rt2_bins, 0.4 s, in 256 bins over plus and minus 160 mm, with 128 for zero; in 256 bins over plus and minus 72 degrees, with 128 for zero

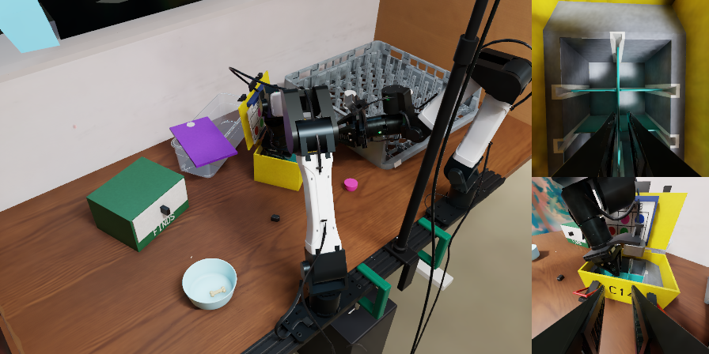R 329 -98 140, 69 68 -25, 71 -71 1, 31. L 413 -6 58, 16 -37 -92, -86 -51 5, 14. Camera -356 698 881, 58 -48 -66, -63 -77 0

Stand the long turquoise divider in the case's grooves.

0 128 128 128 128 128 128 176 118 129 171 129 129 128 219
